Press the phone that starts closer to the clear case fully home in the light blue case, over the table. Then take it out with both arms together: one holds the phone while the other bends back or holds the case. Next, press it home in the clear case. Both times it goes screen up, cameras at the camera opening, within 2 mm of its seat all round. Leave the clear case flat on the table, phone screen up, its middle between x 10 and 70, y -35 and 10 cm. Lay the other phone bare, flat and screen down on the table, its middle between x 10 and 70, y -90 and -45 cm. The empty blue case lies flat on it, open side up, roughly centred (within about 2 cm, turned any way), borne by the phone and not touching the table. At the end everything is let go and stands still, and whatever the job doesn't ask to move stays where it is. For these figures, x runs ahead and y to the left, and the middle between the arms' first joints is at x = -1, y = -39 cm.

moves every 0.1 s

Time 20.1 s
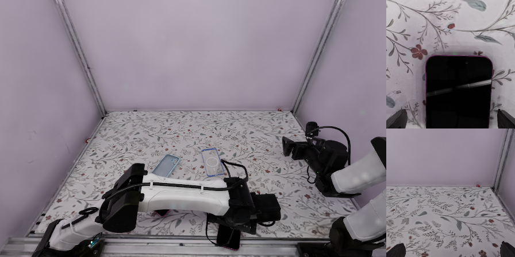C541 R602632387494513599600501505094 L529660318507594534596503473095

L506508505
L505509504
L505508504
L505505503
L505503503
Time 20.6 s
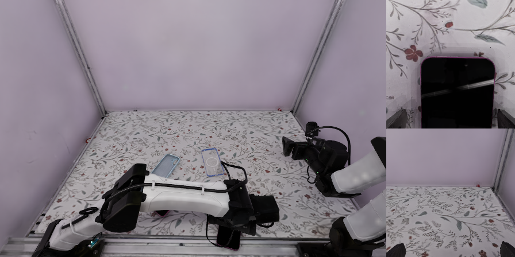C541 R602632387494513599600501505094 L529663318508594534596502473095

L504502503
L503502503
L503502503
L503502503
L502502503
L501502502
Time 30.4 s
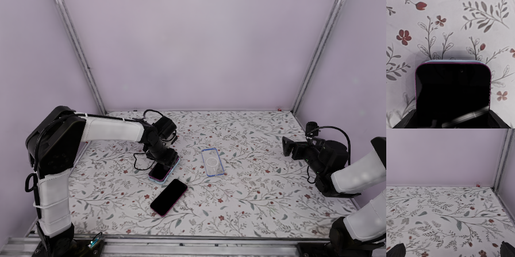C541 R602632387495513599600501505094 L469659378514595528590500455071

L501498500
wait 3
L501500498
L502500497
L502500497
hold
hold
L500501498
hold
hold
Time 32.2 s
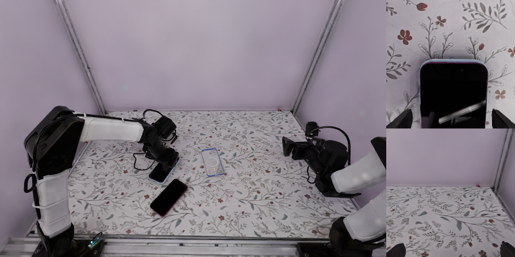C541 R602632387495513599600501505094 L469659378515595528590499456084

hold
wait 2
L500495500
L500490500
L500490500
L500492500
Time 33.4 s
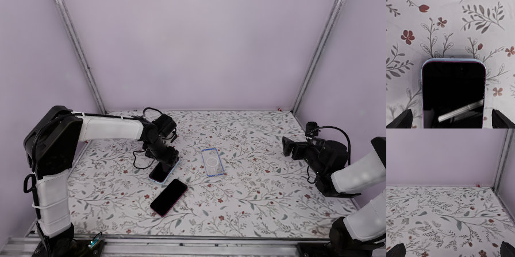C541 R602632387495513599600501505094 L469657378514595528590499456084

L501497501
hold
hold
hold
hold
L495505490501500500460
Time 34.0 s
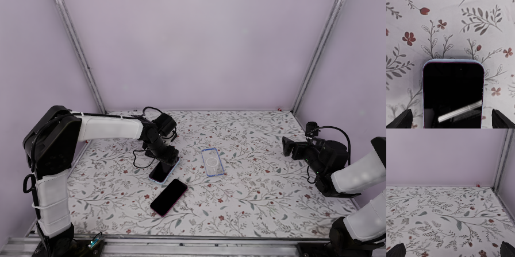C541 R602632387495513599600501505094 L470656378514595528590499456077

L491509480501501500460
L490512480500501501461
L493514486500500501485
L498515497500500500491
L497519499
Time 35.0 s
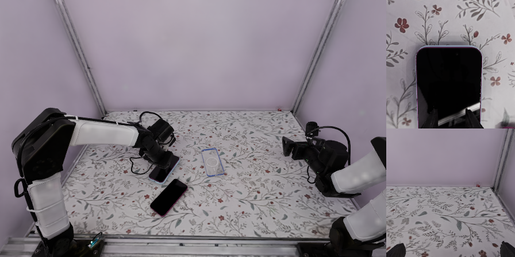C541 R602632387495513599600501505094 L469658374517594530589498455031

L495527496497499503500
L494525496497499504500
L493525495497500504500
L493524495497500504500
L493524494497500504500
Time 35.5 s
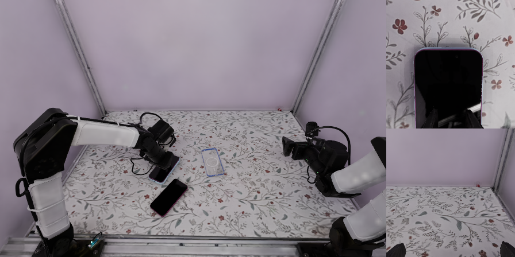C541 R602632387495513599600501505094 L469659374518593531589498455031

L493522494497500504500
L493518494497500504500
L493517494496500504500
L494513495497500503500
L494507495497500503500
L494500495497500503500
L494495495496500503500
L494490495496500503500
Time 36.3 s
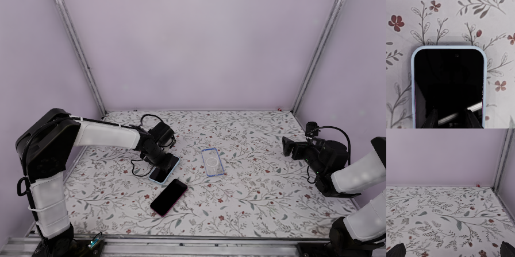C541 R602632387495513599600501505094 L469661374517594531589499455031

L494490495497500503500
L495490496497500502500
L496490498
L497490498
L498490499
L498490499
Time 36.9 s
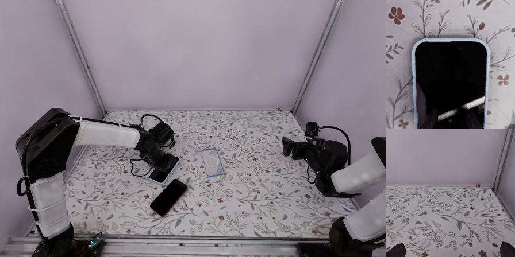C541 R602632387495513599600501505094 L467661373514595528589500455031

L498491499
L501491502
L503491503
L505491505503500498500
L505492505503500498500
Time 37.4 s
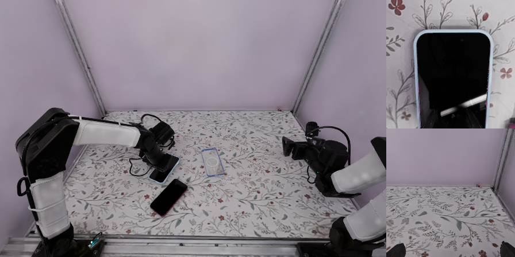C541 R602632387495513599600501505094 L467660372512596526590500455031

L504492505503500498500
L503494504502500498500
L502495503
L502496502
L502497502
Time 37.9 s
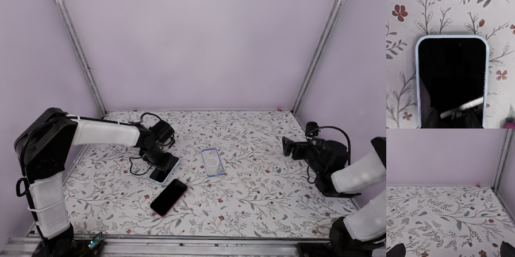C541 R602632387495513599600501505094 L467659372513595527590500455031

L502498502
L502500501
hold
hold
hold
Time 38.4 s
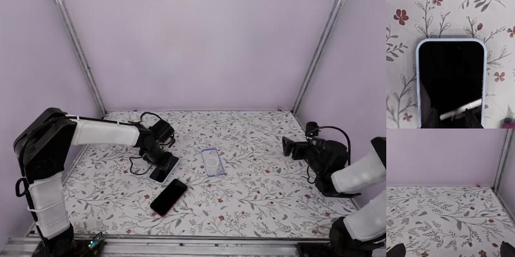C541 R602632387495513599600501505094 L468659373514595528589500455031

hold
hold
L499491500500500500540
L499481500500500500540
L499470498500500500540
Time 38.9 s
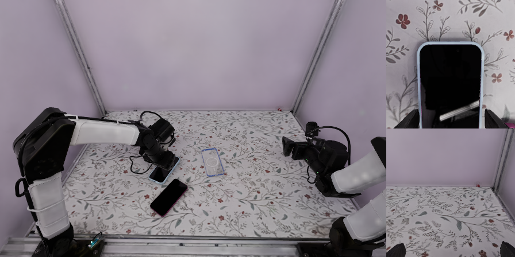C541 R602632387495513599600501505094 L468656374515595529589499455072

L498464495499500501526
L496463477499502501520
L493466460498504503507
L492481431497507503500
L491497411496509504500
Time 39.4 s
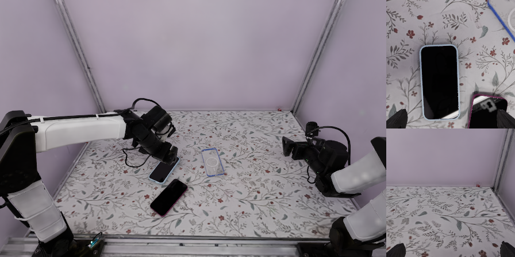C541 R602632387495513599600501505094 L471639364522592533586497450094

L486519401495509506500
L485528405496507507500
L486529429498504506500
L487527449499501506500
L488520476500497505500
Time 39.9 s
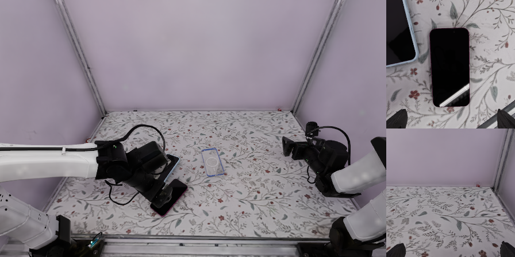C541 R602632387495513599600501505094 L470643332525593526578497437094

L489516492501495504500
L490513500501495504500
L491512500501497504500
L491511500501498504500
L491512499500498505500
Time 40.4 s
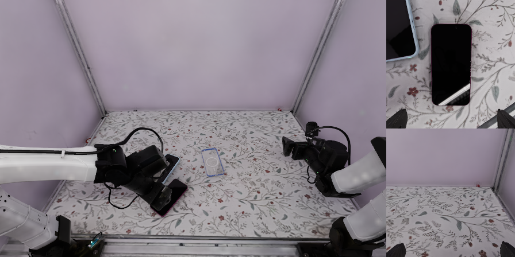C541 R602632387495513599600501505094 L469644332524593527580497440094

L492511499500499504500
L495507499500499503500
L496505499
L498503500
L499502500
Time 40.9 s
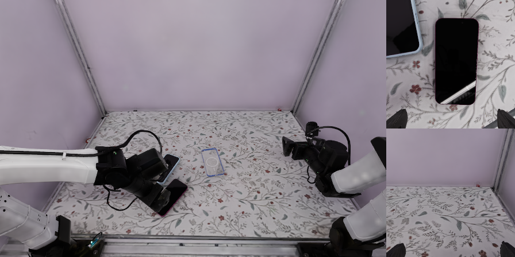C541 R602632387495513599600501505094 L467646331521594528581500441094

L499502500
L499502499
L499502499
L499502499
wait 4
L506513505
L511522510
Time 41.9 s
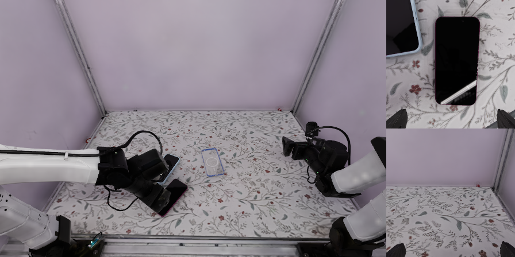C541 R602632387495513599600501505094 L467648332520594528581500441094

L514526512500501500500
L515524513
L515516512502502496500
L514513512502502495500
L512511510502502496500
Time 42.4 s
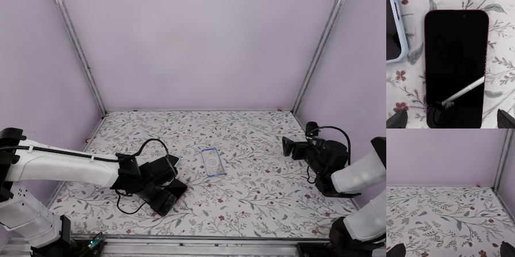C541 R602632387495513599600501505094 L470658334517595527581502441094

L511510509501502496500
L510507508501502496500
L507507507501502497500
L506506505501502497500
L505507504501502497500
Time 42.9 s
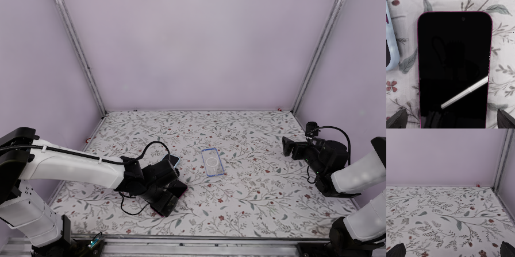C541 R602632387495513599600501505094 L471662335518594527581502441094

L505507504500501497500
L505504504
L505501504
L505499504500501497500
L504499504
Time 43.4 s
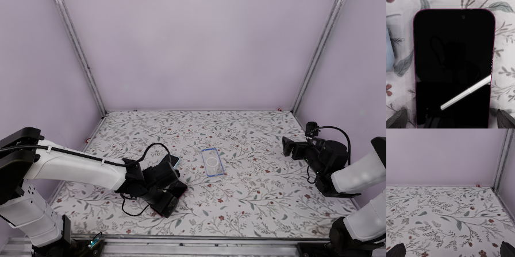C541 R602632387495513599600501505094 L472663335519594527581501441094

L503499503
L503499503
L503499502
L503499501
L502499500
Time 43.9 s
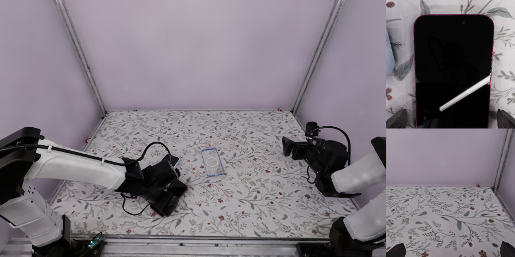C541 R602632387495513599600501505094 L472663336520594527580500440094

hold
hold
hold
hold
L500500500501500500460
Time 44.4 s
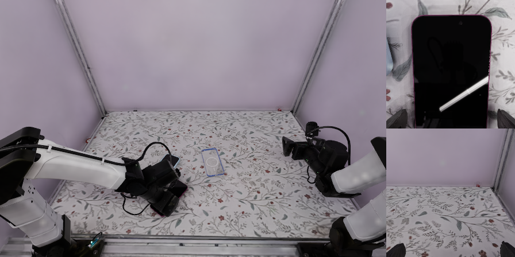C541 R602632387495513599600501505094 L473663336521594527580499440088

L500501500501500500460
L500501501501500500460
L500501500500500500460
L500501500500500500460
L500501500500500500460
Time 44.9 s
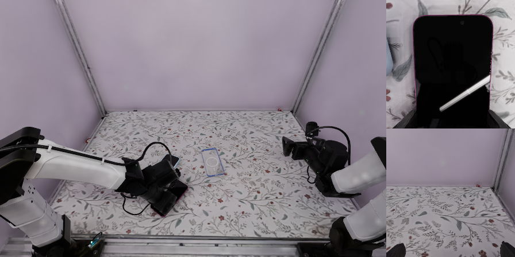C541 R602632387495513599600501505094 L473663336521594527580499440071

R494498498500498504500 L500496500
R487496497499496507500 L500492500
R471494492498492516500 L500480500
R456492488497487524500 L500469500
R442494484494483532500 L502457502500497496490
R437499480489481537500 L507447506501494491490
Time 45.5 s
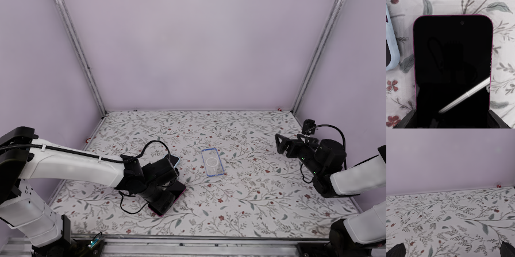C541 R590627384480509598596521517094 L471660335519595525580500440071

R434502478485480540500 L514446511500488481490
R434501478482479540500 L518450514499482475490
R434501478479479540500 L521457515496478468490
R435500478477479539500 L525459517495475464490
R434495480475480538500 L528461517494475460490
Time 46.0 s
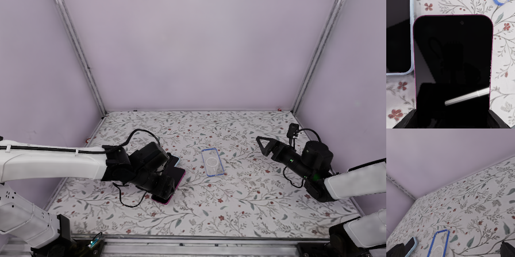C541 R564627376451512586570564531094 L474648339536589528588477458071

R433488482475480537500 L529461518493475458490
R434486483473480535500 L531458519492476455490
R434488482471480534500 L533454521492477453490
R434493482467480531500 L535449522492479452490
R434495481465479529500 L537445522492481450490
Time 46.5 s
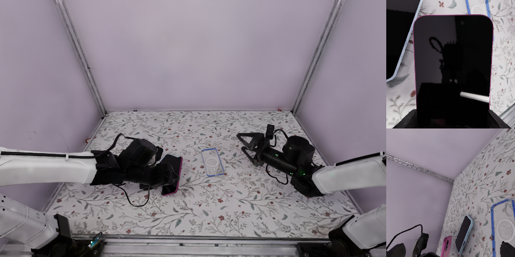C541 R539622370427509568530593520094 L480643345560573533579440490071

R434494481464479526500 L537441523492484449490
R434493482464479524500 L536438523491486448490
R436495486467481520500 L536435524491488447490
R438497490470484516500 L536434523491491446490
R450500496478489510500 L534438521491494449490
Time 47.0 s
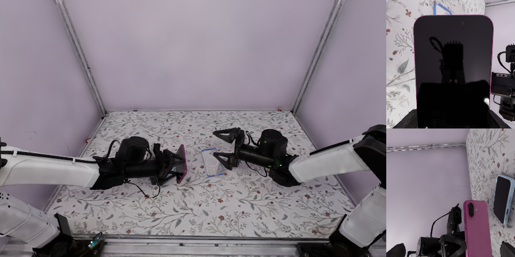C541 R515619366411508546503599489094 L488634353581544539542411515071

R461501500484493506500 L530439519492497451490
R478502501490496503500 L525439515496499458490
R489502501494498502500 L520441511499500463490
R495503499496498501500 L514447505503501473490
R496502499497498500500 L510455502504502480490
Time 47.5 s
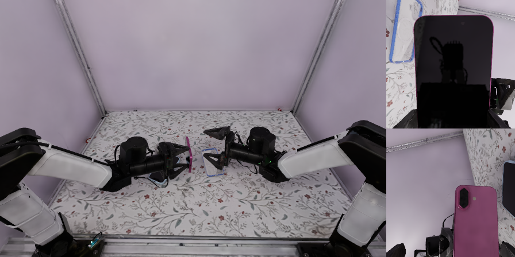C541 R508619366410508542500598480094 L495626358589520540510404526071

R496501499 L506463500505502485490
R496501499 L505469500505502488490
R496501499 L504472500505501490490
R497501499 L504475500505501491490
R498501499 L503478500504501492490
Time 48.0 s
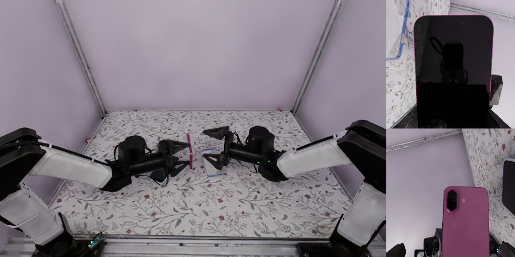C541 R507619366409509541500598478094 L496622358591514540504403525071

L503481500504501494490
L502486500503501496490
L502490500502500497490
L501493501
L501494501
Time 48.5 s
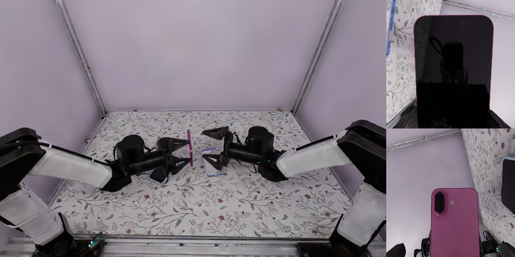C541 R507619366409509540500598478094 L496619357591509540499403522071

L501496501
L501497501
L501498501
L501498501
L501497501
L500497501
L500498501
hold
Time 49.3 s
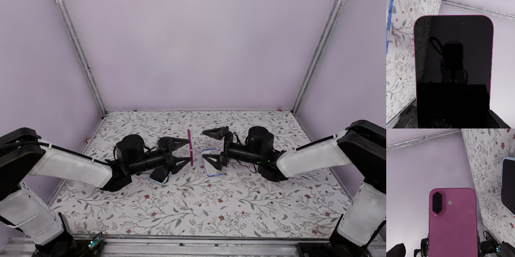C541 R507619366409509540500598478094 L496618358591508540499402522071

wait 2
R496501495500499500500 L505500492500503501490
R493502490501498500500 L509500486500505501490
R492502490 L509500486500504501490
R493502490500498500500 L509500484500505501490
R495501493500498501500 L508500485500504501490
R496500494 L507500487501504500490
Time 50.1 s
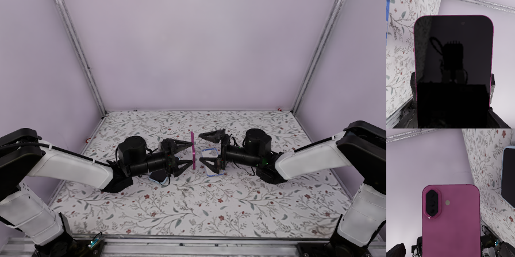C541 R504620362407510536501597478094 L499618354593508536500403522071

R497500494501498501500 L507499488501504500490
R497499494 L506499488501503500490
R497499494 L506499489501503500490
R497499495501499501500 L506499489501503500490
R497499495 L504499491
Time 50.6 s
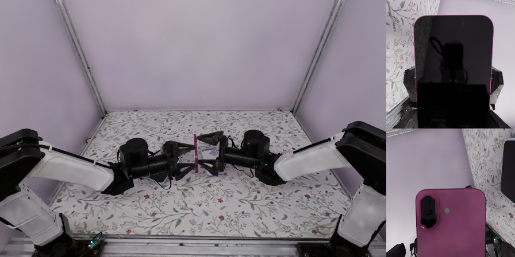C541 R502620359406510534502597477094 L501618350594509533501403522071

R499499497 L503499492
L502499494
L502499495
L501499496
L500499497
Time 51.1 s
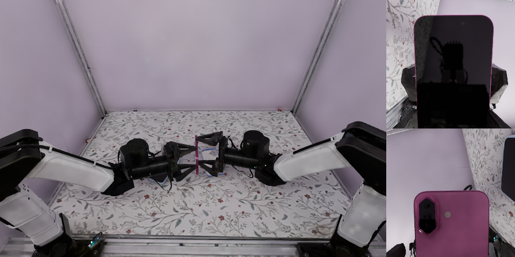C541 R502620359406510533502597478094 L502618349595509532501403522071

L500499497
L500499497
L500499498
R501503500 L500499498
R501504500
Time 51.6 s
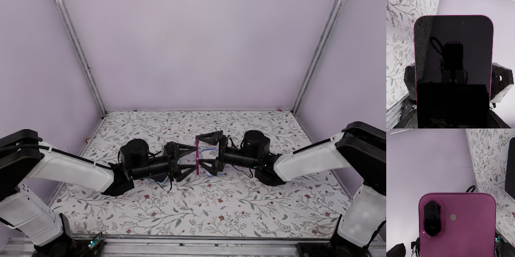C541 R501619359406508534501598479094 L502618349595508531501402522071

R501504499
R501504499
R501503499
hold
hold
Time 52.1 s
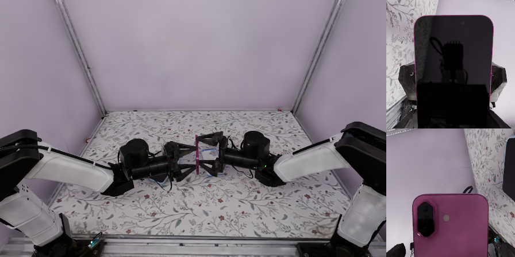C541 R502620359406509534501598478094 L502617349595508531501402522071

L499502500
R501500500500499500460
R502500500500499500460
R502500500500499500460
R502501500500500500460
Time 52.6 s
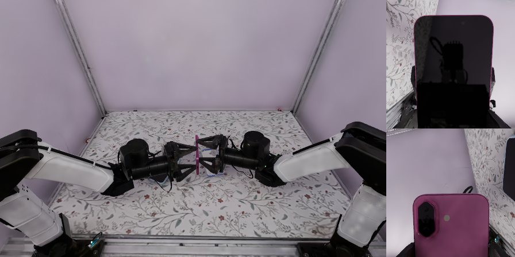C541 R502620359406508534501598478071 L502618348595508531501402521071

R502501501500500499460
R502501501500500499460
hold
L499501500500501500525
L499501500500501500525
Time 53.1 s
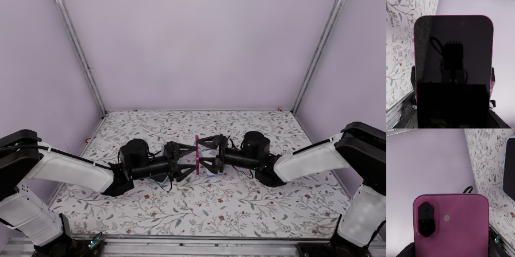C541 R502620358406509534502597478071 L502617348595507531500402521082

L500501500500501500524
R499495500 L500506499
R499495500 L500507499
R499495500 L500506499
R499495500 L500507499
R499495500 L496502498
R499495501 L491497497
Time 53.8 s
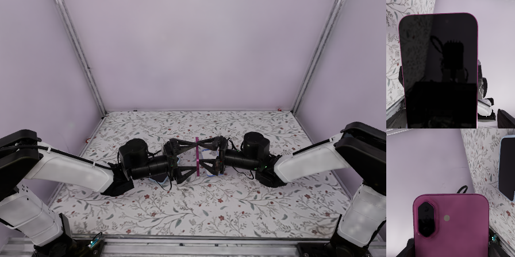C541 R502621358406511533503597477071 L502616348595506531500402520095

R503490499 L481499495499499504500
R508485498 L472501495500499505500
R516486494502501500490 L468512501503497512500
R523487491502501499490 L469529506505495521500
R526501486503501490490 L474542514507495533500
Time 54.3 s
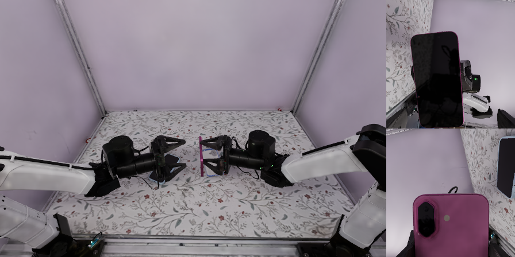C541 R506619356407513534505597478071 L492613348594509534505401513095

R524515483502502482490 L476550519509494541500
R519527481503501472490 L476552524510495546500
R516537481504501464490 L477545527512497548500
R513545480505499458490 L475542527512500549500
R511543481507497456490 L473544526511503550500
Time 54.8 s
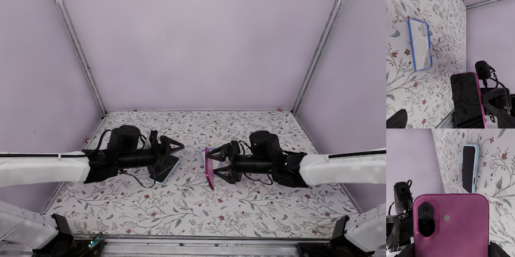C541 R512627348415542533538591482071 L486622356581542542547412497095

R512536484509495456490 L471549524508506552500
R515532486510494457490 L468553522505508553500
R516529487511491457490 L467550520503511553500
R516531487511489457490 L466546519502514552500
R517535487510487456490 L465543518499517551500
